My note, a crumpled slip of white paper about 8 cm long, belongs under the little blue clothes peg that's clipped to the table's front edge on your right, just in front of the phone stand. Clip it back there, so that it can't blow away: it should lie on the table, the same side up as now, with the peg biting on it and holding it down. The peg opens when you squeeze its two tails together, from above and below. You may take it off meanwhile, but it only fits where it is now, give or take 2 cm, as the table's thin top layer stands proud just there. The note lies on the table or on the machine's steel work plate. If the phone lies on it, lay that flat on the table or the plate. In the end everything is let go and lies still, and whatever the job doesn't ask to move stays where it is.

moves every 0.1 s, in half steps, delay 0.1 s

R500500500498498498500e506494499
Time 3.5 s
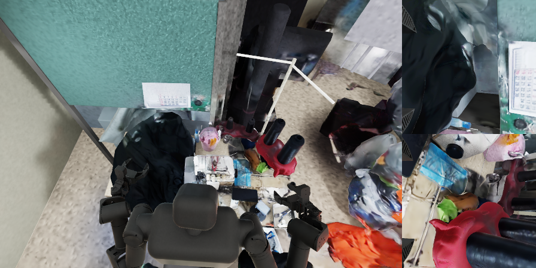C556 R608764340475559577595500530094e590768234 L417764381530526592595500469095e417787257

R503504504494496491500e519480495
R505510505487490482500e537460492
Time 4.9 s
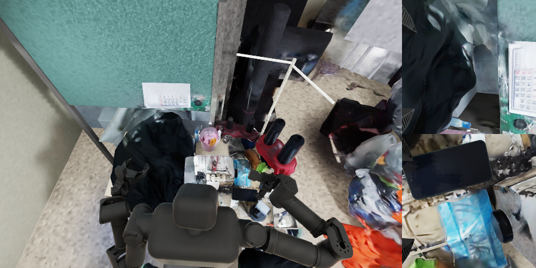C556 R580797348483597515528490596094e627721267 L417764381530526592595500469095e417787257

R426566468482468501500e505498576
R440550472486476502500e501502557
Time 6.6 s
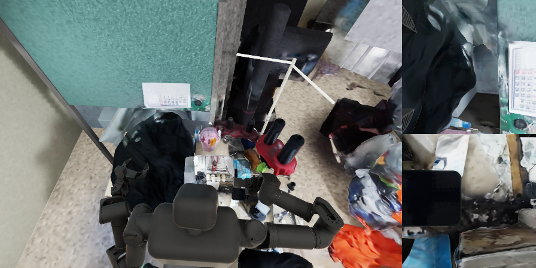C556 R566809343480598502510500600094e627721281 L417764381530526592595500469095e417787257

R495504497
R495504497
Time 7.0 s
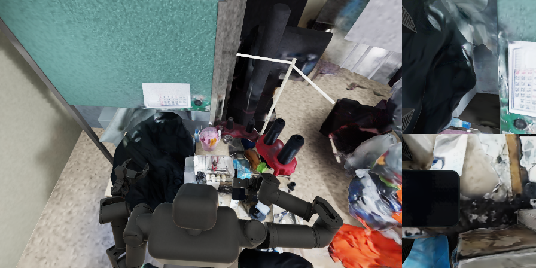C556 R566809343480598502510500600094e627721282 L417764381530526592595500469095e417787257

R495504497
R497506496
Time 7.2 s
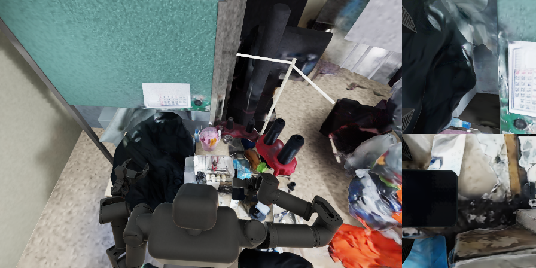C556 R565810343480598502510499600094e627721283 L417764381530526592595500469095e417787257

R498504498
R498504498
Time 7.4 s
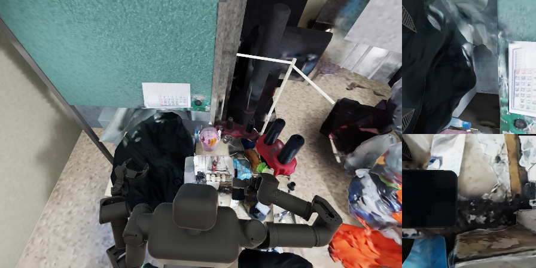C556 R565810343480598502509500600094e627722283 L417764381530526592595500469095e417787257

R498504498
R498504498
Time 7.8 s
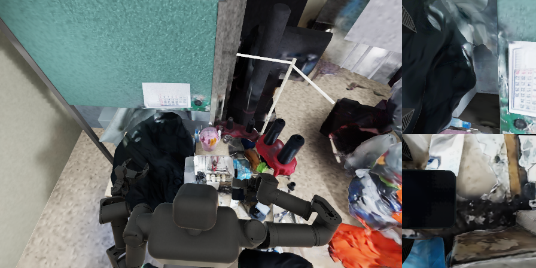C556 R565811343480598502509499600094e627722284 L417764381530526592595500469095e417787257

R500506498
R500506498
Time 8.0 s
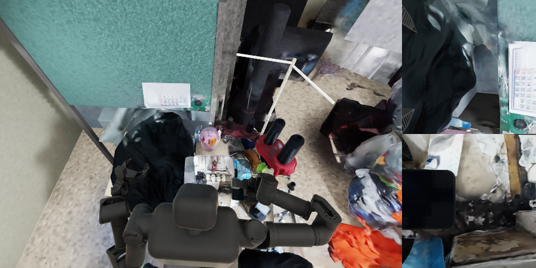C556 R565812343480598502510500600094e627722284 L417764381530526592595500469095e417787257

R498506498
R498504498
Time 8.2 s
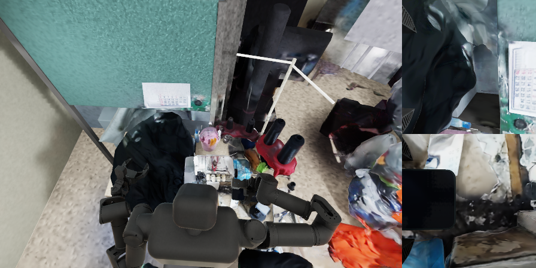C556 R564812343480598502509500600094e627722284 L417764381530526592595500469095e417787257

R498504498
R498506498
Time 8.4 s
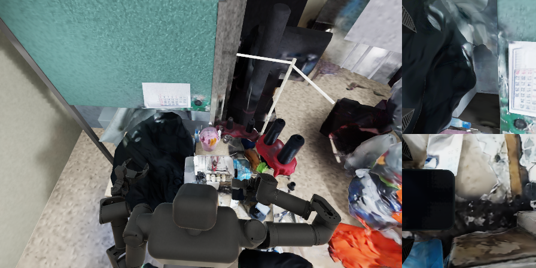C556 R564812343480598502509500600094e627722285 L417764381530526592595500469095e417787257

R498506498
R500506498
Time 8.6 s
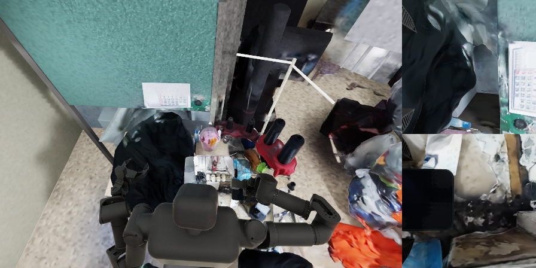C556 R564813343480598502509500600094e627722285 L417764381530526592595500469095e417787257

R500504500
R500506500
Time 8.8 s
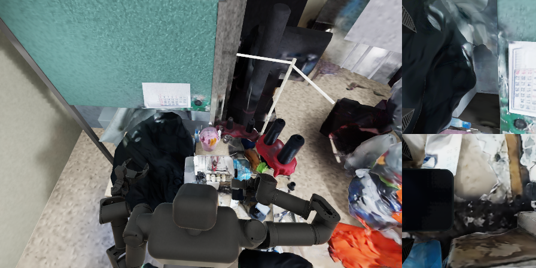C556 R564813343480598502510500600094e627722285 L417764381530526592595500469095e417787257

R500504498
R500504498
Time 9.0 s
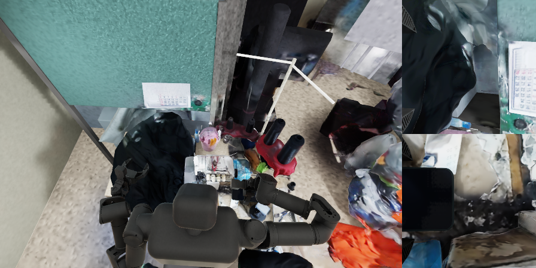C556 R564814343480598502510500600094e627722285 L417764381530526592595500469095e417787257

R500504500
R500506500
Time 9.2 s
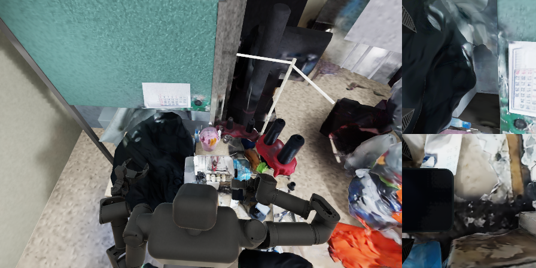C556 R564814343480598502510500600094e627722285 L417764381530526592595500469095e417787257

R500504500
R500504498
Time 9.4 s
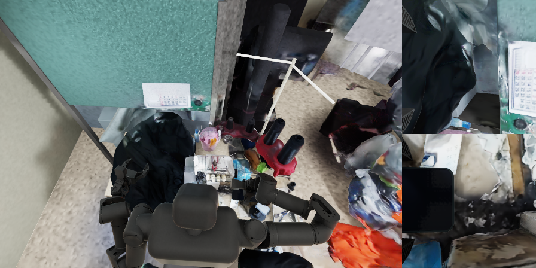C556 R564815343480598502510500600094e627722285 L417764381530526592595500469095e417787257

R500506500
R500506500
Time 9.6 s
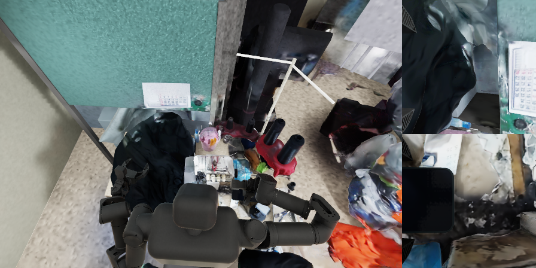C556 R564815343480598502510500600094e627722286 L417764381530526592595500469095e417787257

R500504500
R500500500
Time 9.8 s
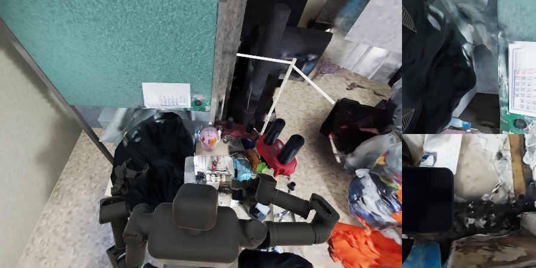C556 R564815343480598502510500600095e627722286 L417764381530526592595500469095e417787257

hold
R500498500
hold
R500488500500500500491
R500476500500500500491
R500478502502500500474
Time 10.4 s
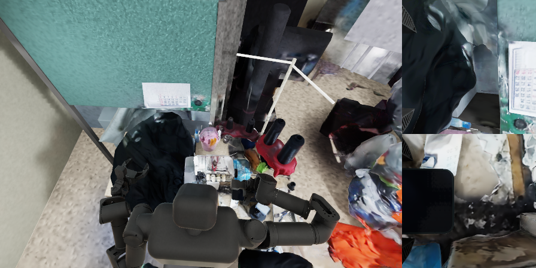C556 R564813343480598501509501600089e627722285 L417764381530526592595500469095e417787257

R500486502502500500477
R500494500500500500484
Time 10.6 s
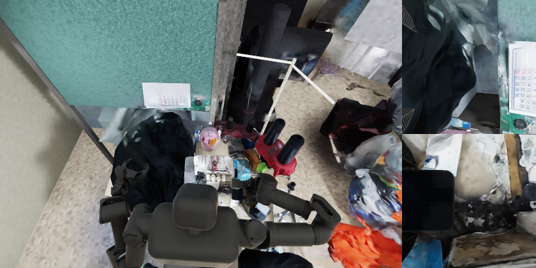C556 R564812343480598502509500600079e627722285 L417764381530526592595500469095e417787257

R500496502500500500489
R500482502500500500489
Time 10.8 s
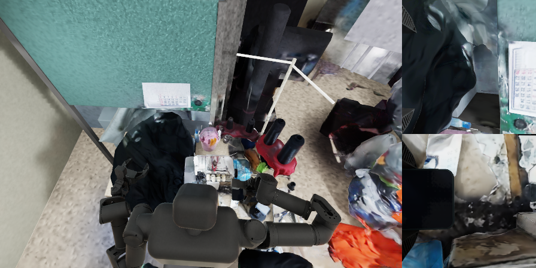C556 R564812342480598501509500600079e627722284 L417764381530526592595500469095e417787257

R498470502502500500489
R507472505
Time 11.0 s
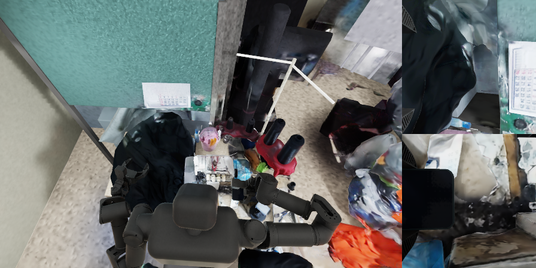C556 R564809343481598502509500600079e627721284 L417764381530526592595500469095e417787257

R517480505
R521486507
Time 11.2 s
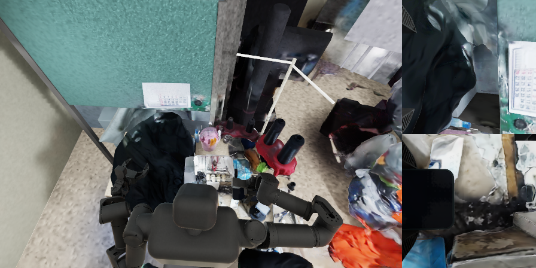C556 R566807342480598501509500600079e627721282 L417764381530526592595500469095e417787257

R515490508
R515494508
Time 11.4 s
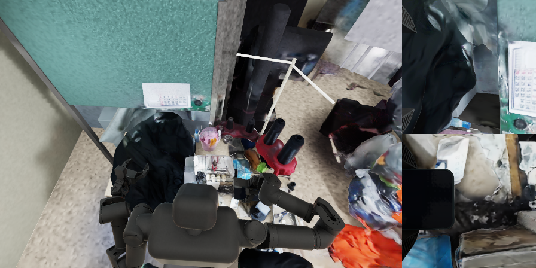C556 R567807343480598501509500600079e627721280 L417764381530526592595500469095e417787257

R517496507
R519498505
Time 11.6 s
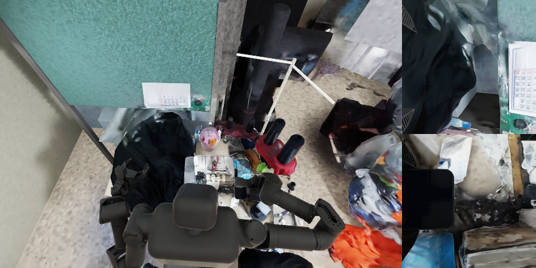C556 R569806343480598502509500600079e628721279 L417764381530526592595500469095e417787257

R517500503
R515500504
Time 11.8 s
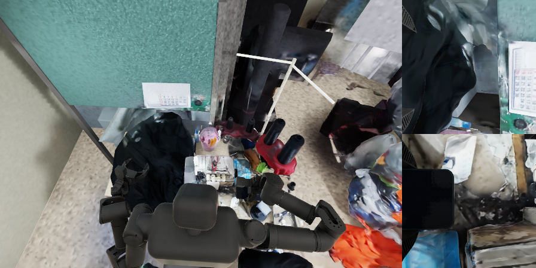C556 R571806344480598502509500600079e628721277 L417764381530526592595500469095e417787257

R513500504
R511500502
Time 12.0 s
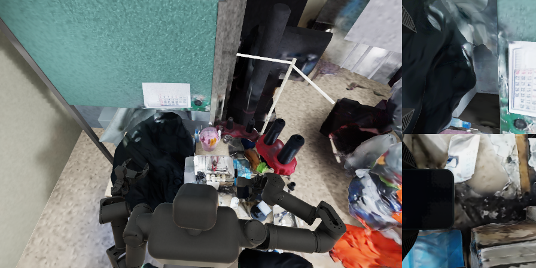C556 R572806344480598502509500600079e628721277 L417764381530526592595500469095e417787257

R511500502
R511500502
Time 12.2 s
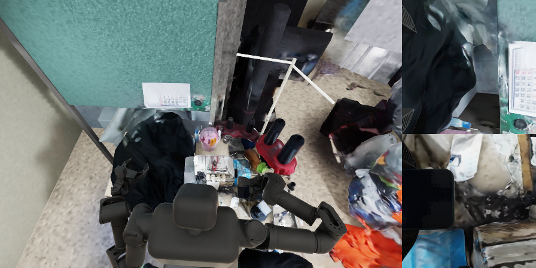C556 R573806344480598502509500600079e628721276 L417764381530526592595500469095e417787257

R511500502
R506500501
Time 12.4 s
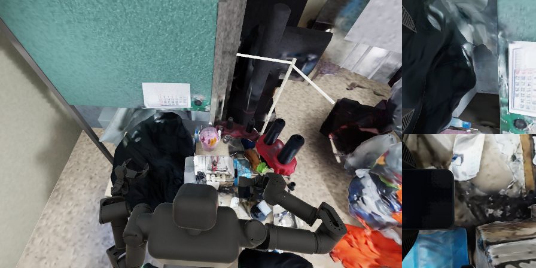C556 R574807344480598502509500600079e628721275 L417764381530526592595500469095e417787257

R504502501
R504502501
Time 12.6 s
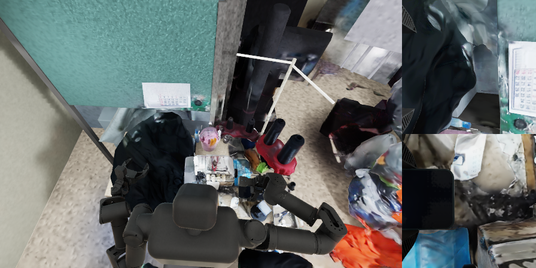C556 R574807344480598502509500600079e628721275 L417764381530526592595500469095e417787257

R506502501
R506502501
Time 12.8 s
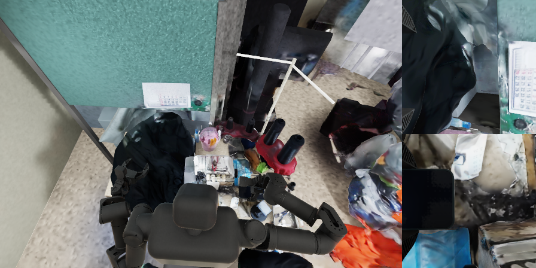C556 R574807345480598502509500600079e628721275 L417764381530526592595500469095e417787257

R506504501
R504504501
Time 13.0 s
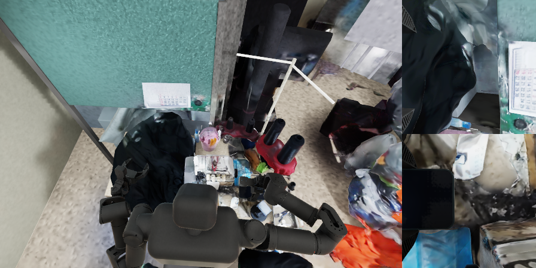C556 R575807345480598502509500600079e628721275 L417764381530526592595500469095e417787257

R504502501
R504502501
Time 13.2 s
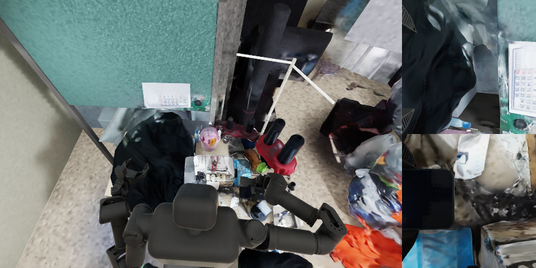C556 R575808345480598502509500600079e628721275 L417764381530526592595500469095e417787257

R506502501
R506502501
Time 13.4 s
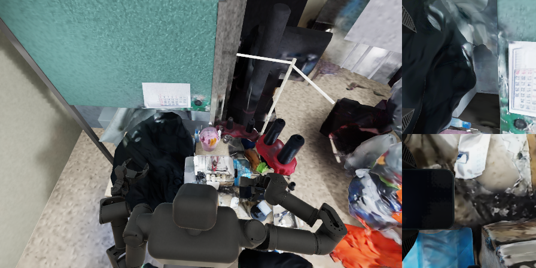C556 R575808345480598502509500600079e628721275 L417764381530526592595500469095e417787257

R506502501
R504504501
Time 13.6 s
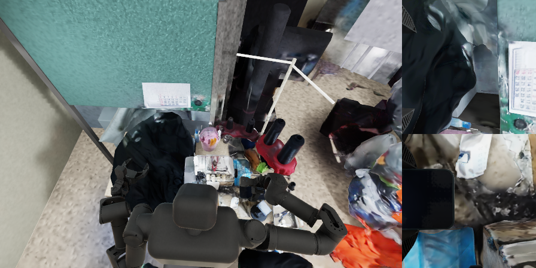C556 R576808345480598502509500600079e628721274 L417764381530526592595500469095e417787257

R504502501
hold
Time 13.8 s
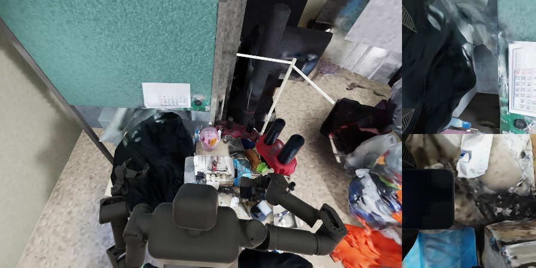C556 R576809345480598502509500600079e628721274 L417764381530526592595500469095e417787257

hold
hold
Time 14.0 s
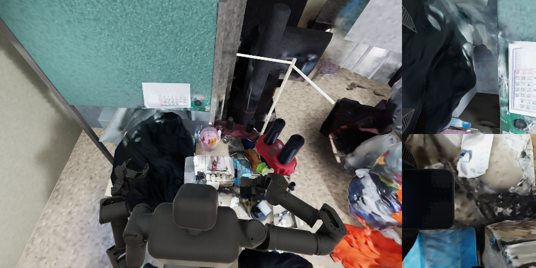C556 R576809345481598502509500600079e628721274 L417764381530526592595500469095e417787257

hold
R500502500
hold
R500504500
R500506500
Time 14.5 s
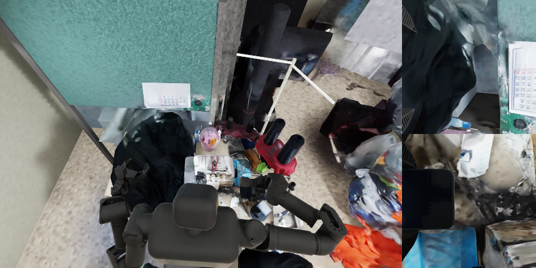C556 R576809345481598502509500600079e627721274 L417764381530526592595500469095e417787257

R500506500
R498506500
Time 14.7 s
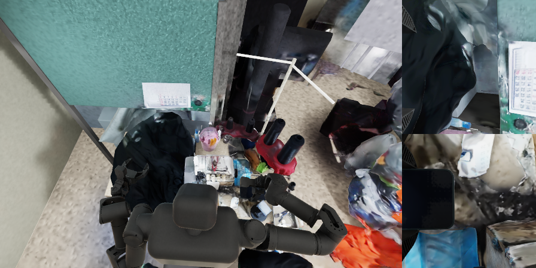C556 R577810345481598502510500600079e627721274 L417764381530526592595500469095e417787257

R498506502
R498506500
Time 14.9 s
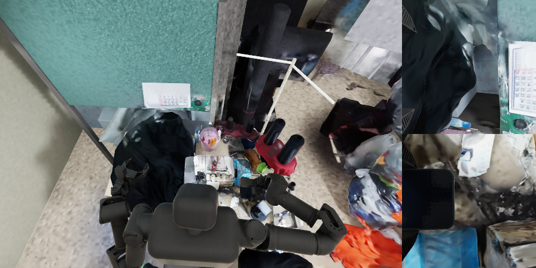C556 R576810345481598502510500600079e628721275 L417764381530526592595500469095e417787257

R498504500
R498504500
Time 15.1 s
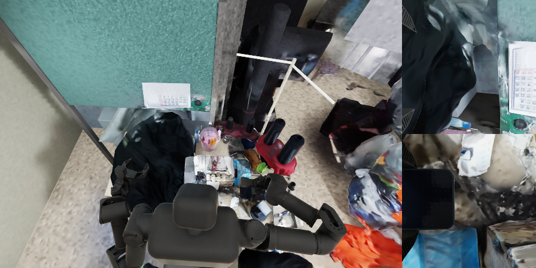C556 R576811345481598502510500600079e628721275 L417764381530526592595500469095e417787257

R498506500
R498506500
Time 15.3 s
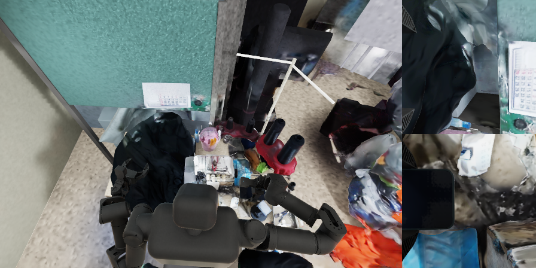C556 R576811345481598502510499600079e628721275 L417764381530526592595500469095e417787257

R498506500
R500506500
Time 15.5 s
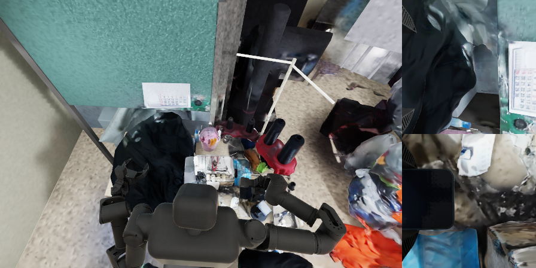C556 R576812345481598502510499600079e628721275 L417764381530526592595500469095e417787257

R500506498
R498506500
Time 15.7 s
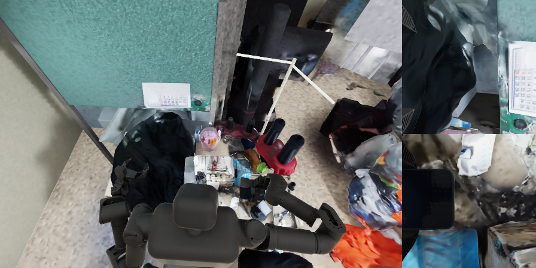C556 R577812345481598502509500600079e628721275 L417764381530526592595500469095e417787257

R498506500
R500500500
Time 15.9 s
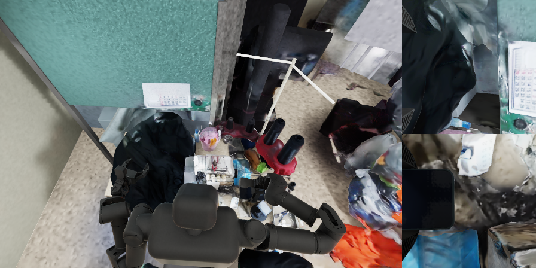C556 R576812345481598502509500600079e628721275 L417764381530526592595500469095e417787257

hold
hold
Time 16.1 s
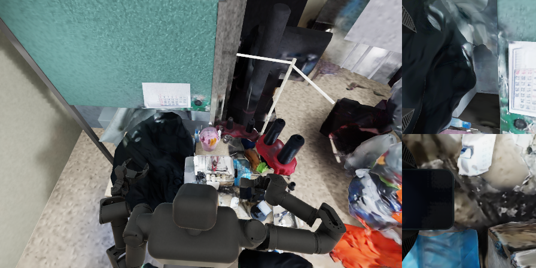C556 R576812345481598502509500600079e628721275 L417764381530526592595500469095e417787257

hold
R500500500500500500514
R500498500500500500511
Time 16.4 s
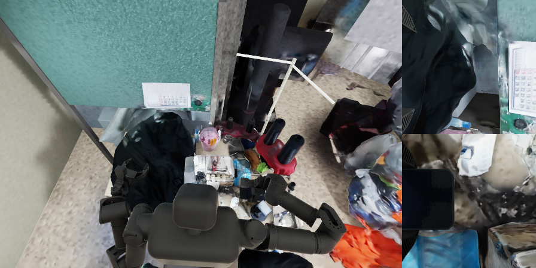C556 R577812345481598502509500600079e628721275 L417764381530526592595500469095e417787257

R500498502500500500509
hold
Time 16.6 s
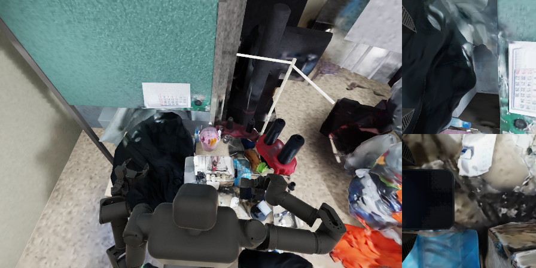C556 R577812345481598502509500600089e628721275 L417764381530526592595500469095e417787257

R500490500
R498480500
